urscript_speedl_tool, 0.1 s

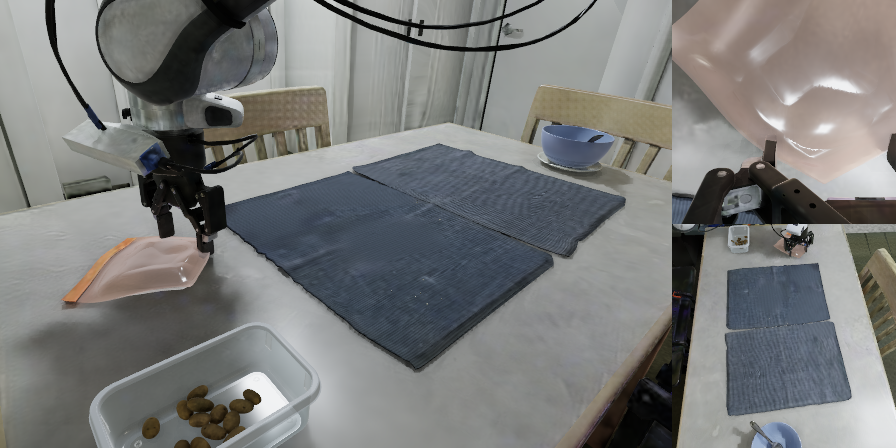R -198 307 505, -1 100 -3, -83 1 56, 81. Camera 314, 2 46 89, 100 -5 0

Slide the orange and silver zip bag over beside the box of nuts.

speedl(in_tool([0.102, -0.023, -0.006, 0.00, 0.00, 0.00]), a=5)
rq_move(25)
